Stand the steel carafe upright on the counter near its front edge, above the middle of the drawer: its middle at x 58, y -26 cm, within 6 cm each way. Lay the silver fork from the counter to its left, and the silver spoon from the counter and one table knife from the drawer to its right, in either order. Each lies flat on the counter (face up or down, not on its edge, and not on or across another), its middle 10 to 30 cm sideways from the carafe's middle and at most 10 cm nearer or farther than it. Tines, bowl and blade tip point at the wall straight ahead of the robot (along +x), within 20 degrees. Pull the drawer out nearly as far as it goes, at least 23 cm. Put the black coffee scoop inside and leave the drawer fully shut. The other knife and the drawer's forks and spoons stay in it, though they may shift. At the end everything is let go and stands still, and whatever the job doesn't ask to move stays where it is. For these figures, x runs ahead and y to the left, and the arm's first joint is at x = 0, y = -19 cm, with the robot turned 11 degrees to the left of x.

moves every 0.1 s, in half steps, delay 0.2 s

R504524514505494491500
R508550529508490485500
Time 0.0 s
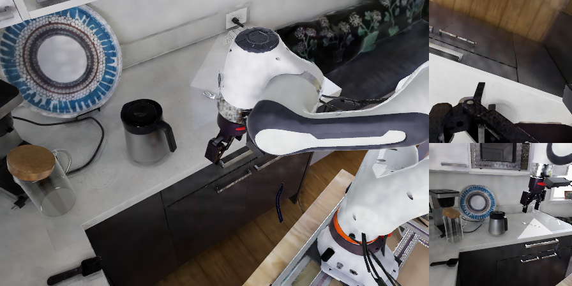C549 R507665381489598513439504421088e625586326

R509572543513484478493
R509584553517482476493
R507588558519480473490
R508588560519478473500
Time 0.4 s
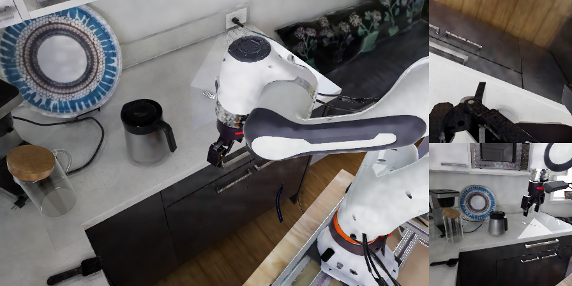C549 R509671384495599516443510419084e622584327

R506586560519476473492
R506584560519476475500
R505584558519476475494
R507584558521476477500
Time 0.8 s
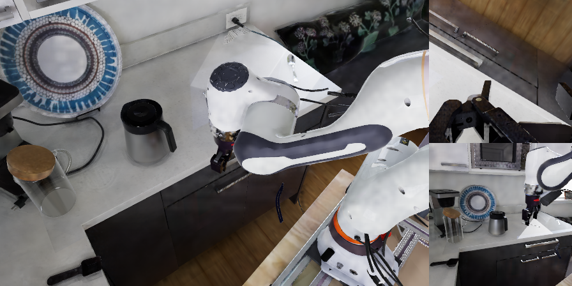C549 R511684391506597525453525415075e611580330

R507584556521476477493
R507584556522478479500
R505584554522478481493
R503586552522478481500
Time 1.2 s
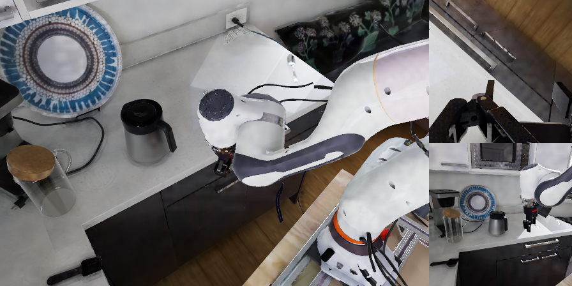C549 R513696399514592536468539414067e600577334

R502586550522478481494
R502588548520476483500
R500590548520476485493
R496590549520476485500
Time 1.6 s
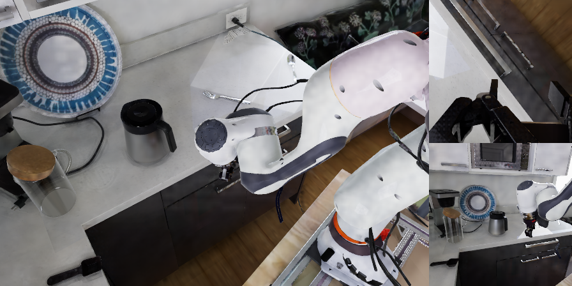C549 R515707408519585550483553417060e587575342

R492590547519478488493
R490588548519478488500
R488588550521478487492
R488588552523478487500
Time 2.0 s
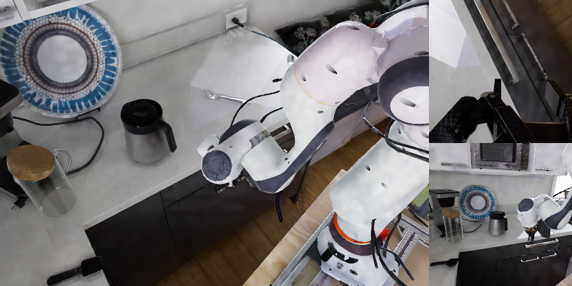C549 R518720415518576563500564423053e575576356

R488592552525478489493
R491594554525478489500
R492590549523478491494
R491582541521480493500
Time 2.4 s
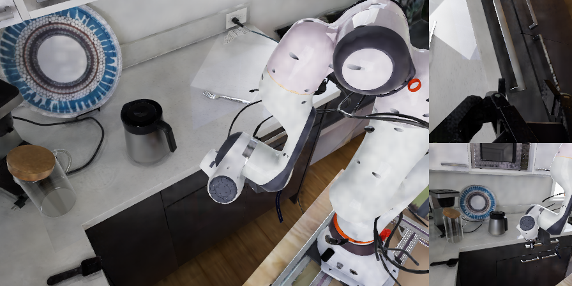C549 R518731422514566574515572432045e565582375

R490570535517482494500
R489546526514488496500
R489534524512490498500
R489524522512490500500
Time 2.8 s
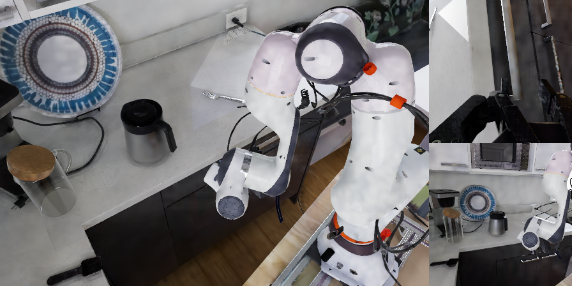C549 R519742428509558581525577441040e556593389

R491520521512490500500
R495518521512492500500
R494518519510492501500
R494518517510494501500
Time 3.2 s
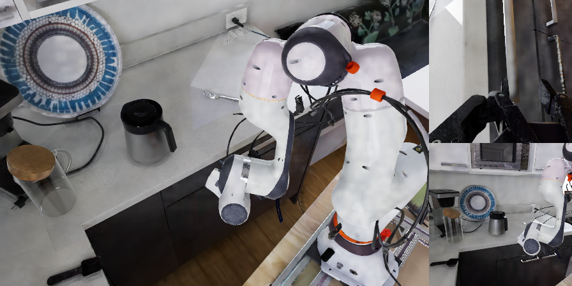C549 R519747430506555583529579446040e552598394

R494516517510494501500
R494516517510494501500
R494512513508494501500
R493506511506496501500
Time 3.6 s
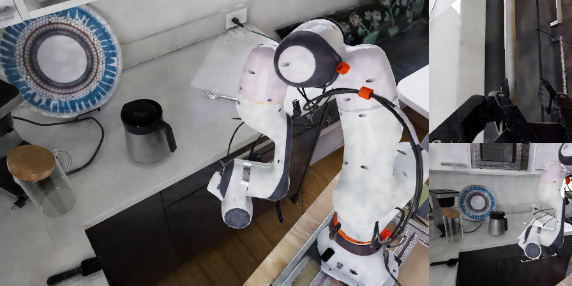C549 R519749431504552585531581449040e549601396

R493502509
R493498509
R493496509
R493496509
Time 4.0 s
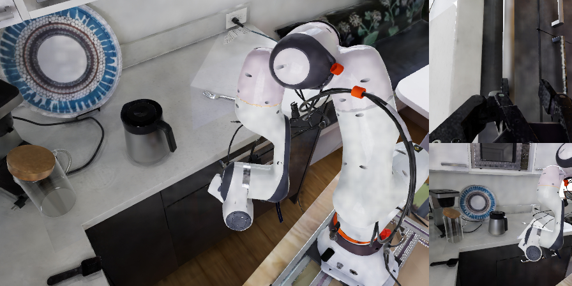C549 R519751432503551586532581451040e548603397

R495496507
R497498504
hold
hold
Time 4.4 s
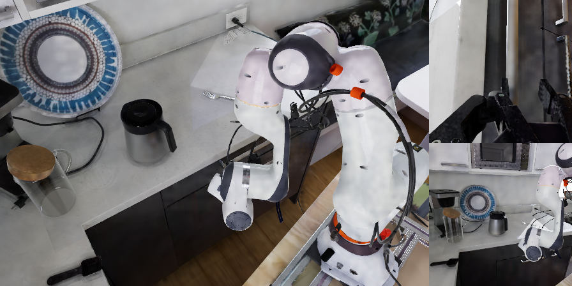C549 R518750433502550587532582452040e547603397

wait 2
R501508524
R502516550
R505528568
R505540572
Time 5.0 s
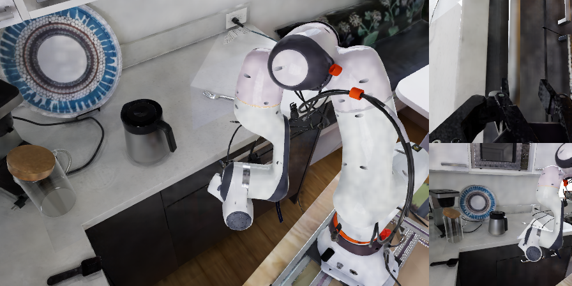C549 R518750434501549587532583454040e547604397

R505542556494502499500
R503540540492502499500
R501528520492502499500
R499518506492502499500
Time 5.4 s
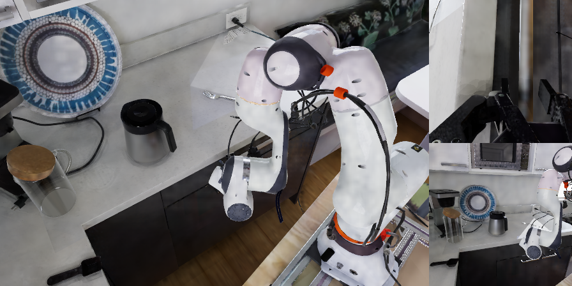C549 R519753445501546589532584456040e547607401

R498512500492500499500
R500508498492500499500
R500508498494500499460
R502506498494500499460
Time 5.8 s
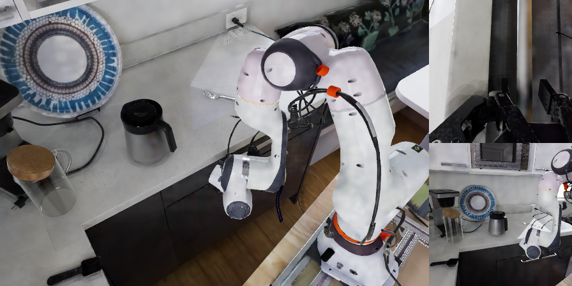C549 R519755447502547588531584455040e547609402

R502504500494500499463
R502502500496500497473
R504504498496500497481
R504504498496500499481
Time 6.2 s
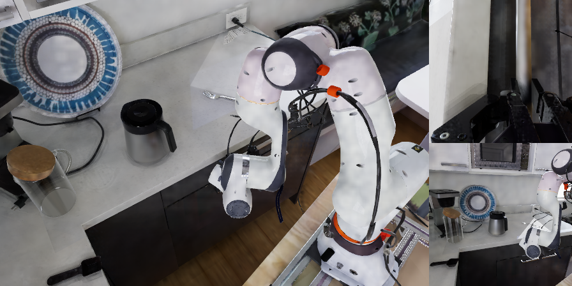C549 R518756447501548588531583454020e547609402

R504504498498500498481
R504504498
R504504498
R504504498
R504504498
R512504486496500497490
R519504473494500497490
R533504456489500491490
R545504438482500488490
R558506416471500481490
R570506398463502476490
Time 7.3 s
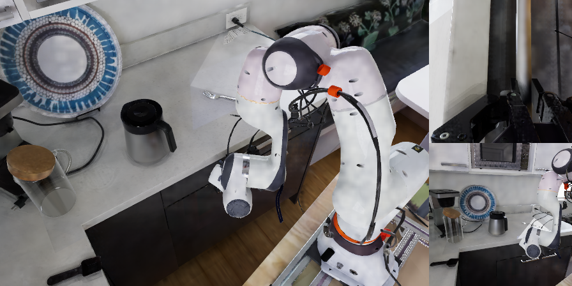C549 R519756446501549587532582453020e548608402

R577506388461502475514
R580506383461502475506
R580506383465502476506
R577502390469502478500
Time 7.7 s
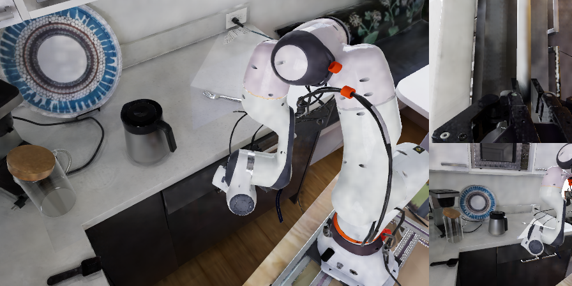C549 R524756437506560580539572443022e551603400

R577502390469502480500
R577502390471502479500
R577502390473502481500
R577502390476504483500
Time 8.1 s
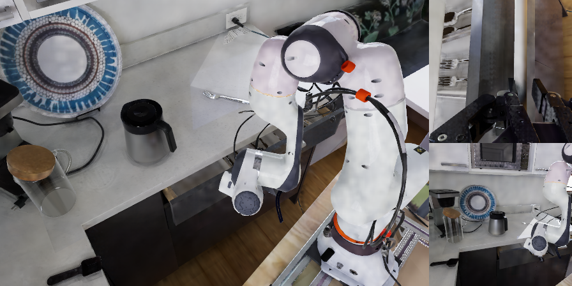C549 R532757425512570571545560434025e555597396

R577502392478504485500
R575502392480502486500
R574502396482502486500
R567502405484502488500
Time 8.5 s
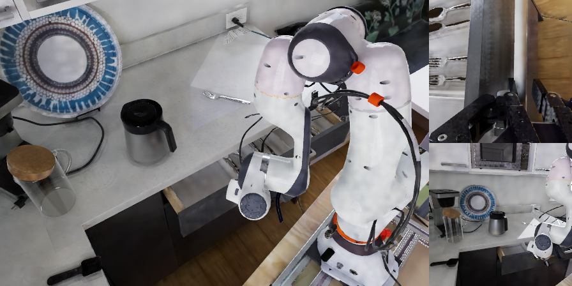C549 R540757414517575564549550428025e556594393

R560502416487502490500
R546502436489502491500
R541500444491504493500
R538498451493504493500
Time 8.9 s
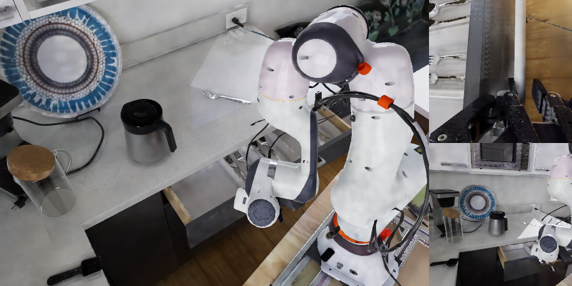C549 R547757404519578559551544426025e557593391

R535496455495504495500
R535496457495502495500
R533496458497502494500
R533496460497502494500
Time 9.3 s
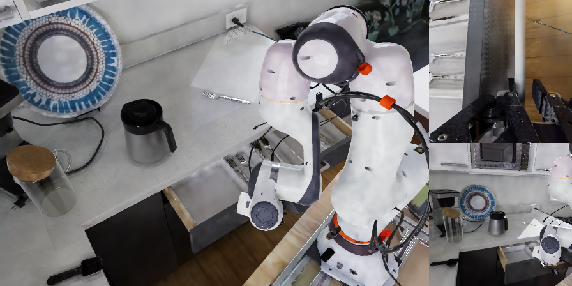C549 R549757400521580557551541424025e556592390

R533494460497504494500
R531494462497504494500
R528494466
R525494473
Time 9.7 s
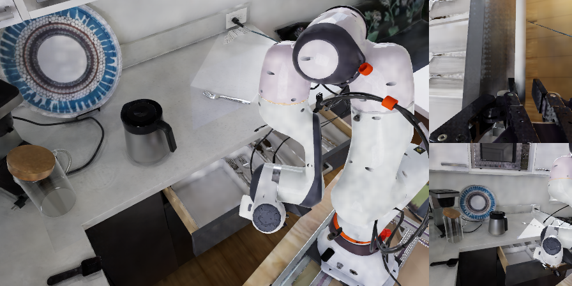C549 R551757397521580556552539424025e556592390

R521494477
R520494479
R520494479
R520494479
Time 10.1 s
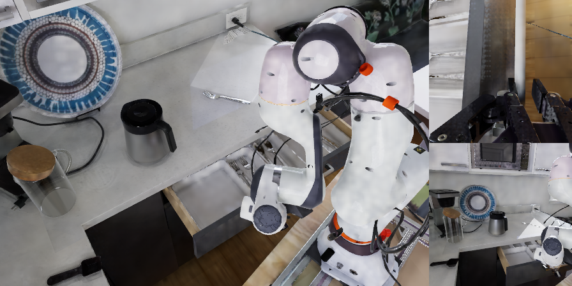C549 R552757396522580555552538424025e556592389

R520494479
R520494479
R523494475
R527492470
R532492466
R533492462499506496500
R533492462499506496500
R530492468502506498500
R525492475
R522492479
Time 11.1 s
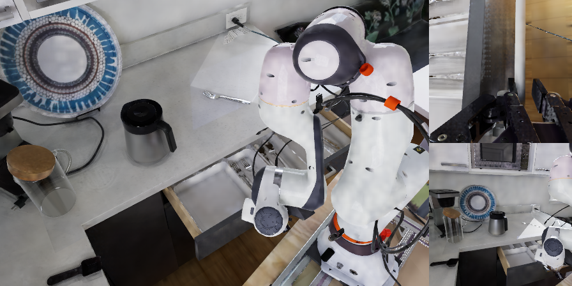C549 R553757394523581554552537423025e556592389

R520492481
R520492483
R518492484
R515492490
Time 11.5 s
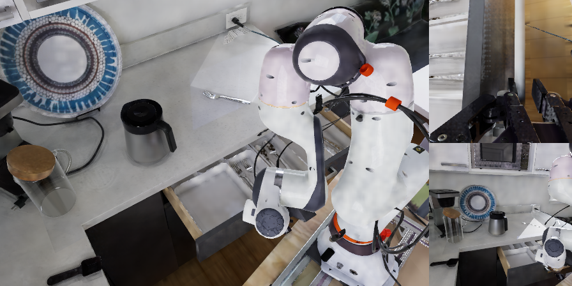C549 R554757392524581554552537423025e555592389

R513492492
R513492492
R507464489500502498500
R502438486499502496500
R495414493488498487500
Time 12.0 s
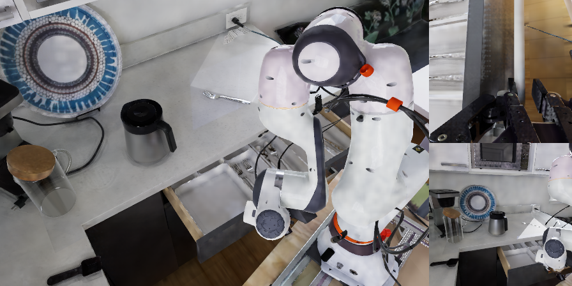C549 R555757391524580554551537422025e556591387

R493398505477496481500
R493402539473494481500
R491408576474494483500
R495430603479492491500
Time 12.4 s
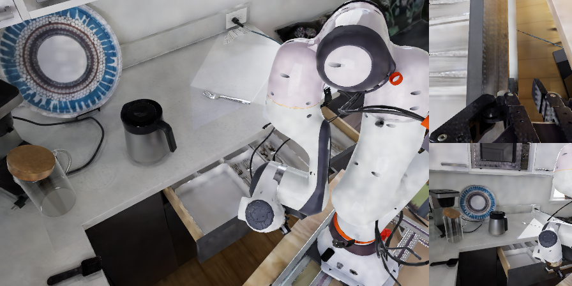C549 R553749387532583545551525418025e562584377

R502452613484492498500
R512474611484494502500
R517488607484498502500
R517494607484502504500
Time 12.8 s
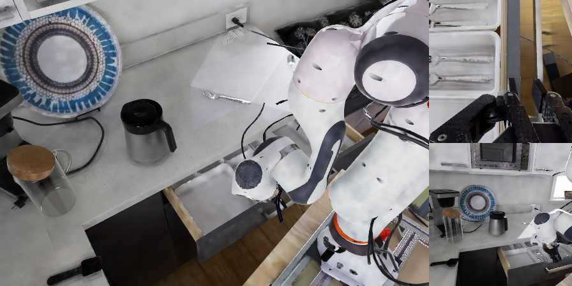C549 R551740399534587537554514417025e574577364

R516496611485506506500
R524500610485514508500
R533504605485522508500
R545508597483532510500
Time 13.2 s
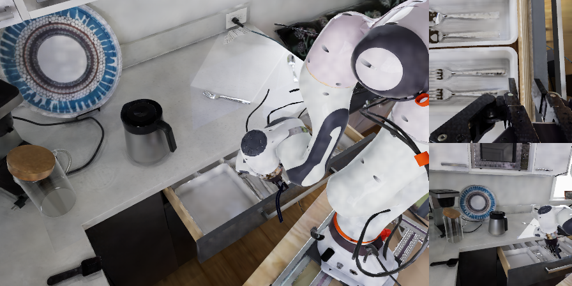C549 R553738412532590529551510414025e578577367

R550512590485538512500
R555514584487542512500
R560514579490546513500
R562514575490548513500
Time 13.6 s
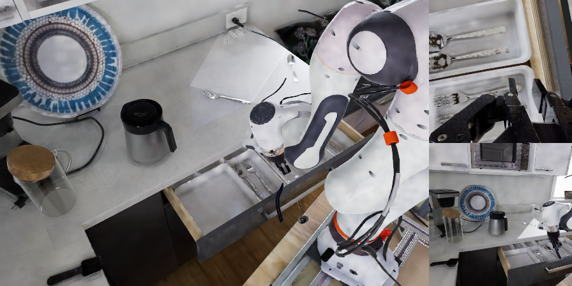C549 R559738425530594518535507406025e581578374

R564514573492548513500
R566514572492548513500
R566516572494548515500
R565516570496548515500
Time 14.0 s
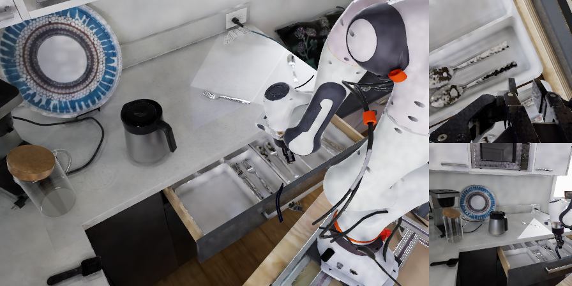C549 R567739435526596508509505401025e584579379

R567516570496548515500
R567516570496548515500
R567516570498548514500
R570516572500548514500
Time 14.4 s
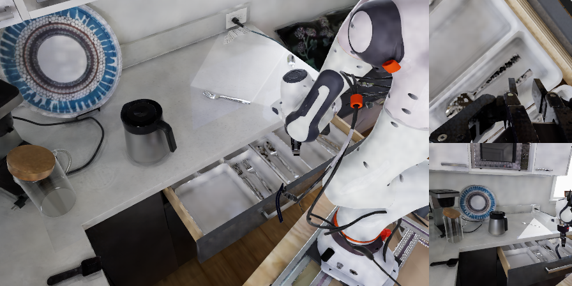C549 R575740444519598501482504402025e587580384

R569518570500548514500
R571520570500548514500
R572524572502546514500
R574528571502544514500
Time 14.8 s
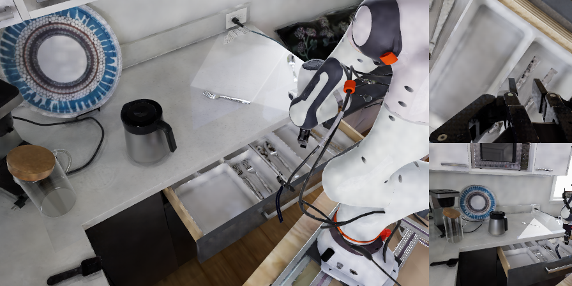C549 R584740454511599498456503410025e591582389

R575534569502540512500
R575542567501534510500
R575548565501528508500
R574558563501522506500
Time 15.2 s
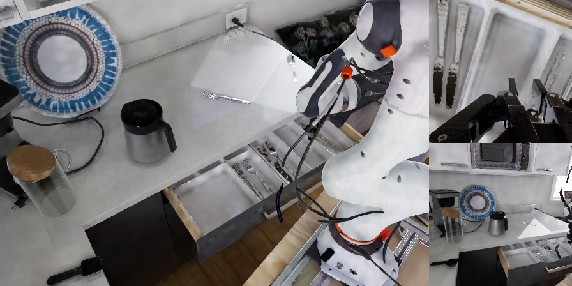C549 R593742463504600499436502423025e596586395

R574564559499516504500
R569566554497510504500
R563564549496506502500
R556558541
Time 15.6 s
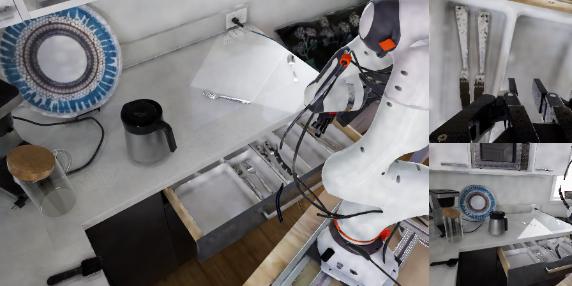C549 R603747471501600501426502432025e601591402

R540544529
R535538522
R533532518
R532528516
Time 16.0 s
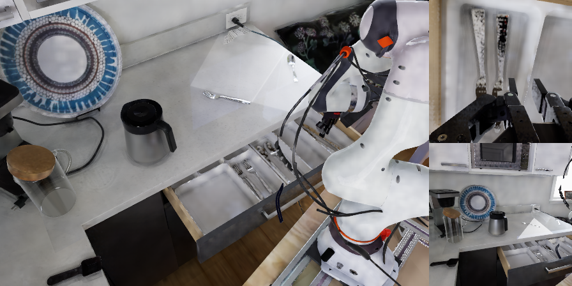C549 R609754477500600501424501435025e605597408

R532528514
R532526512496498501500
R532526510
R532526510
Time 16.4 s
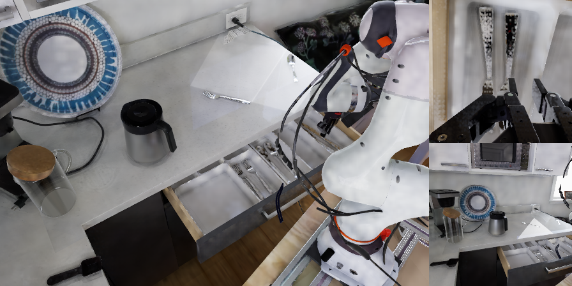C549 R611756479500600501424501435025e606599410

R529526508
R525522505
R522520501
R520516499
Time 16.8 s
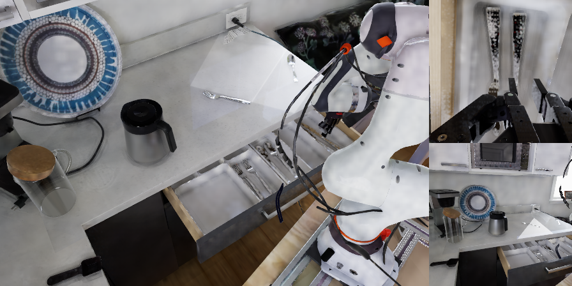C549 R613758481500600501424501435025e607601412

R518514498
R518512498
R518512496
R516512496
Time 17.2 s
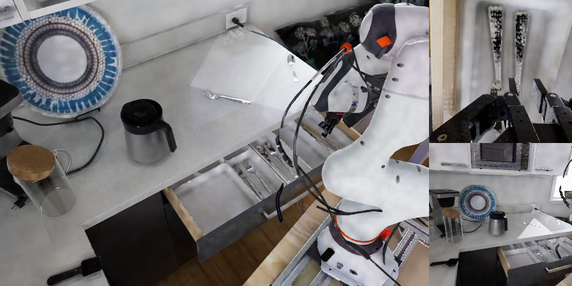C549 R614758481500600501424501435025e608602413

R512510497
R504504498
hold
R496496499
